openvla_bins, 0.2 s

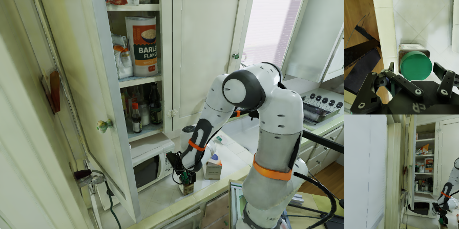R 80 360 1016, 0 86 51, -40 -47 79, 85. Camera 940, 0 -86 -51

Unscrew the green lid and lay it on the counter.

129 127 130 128 128 128 254
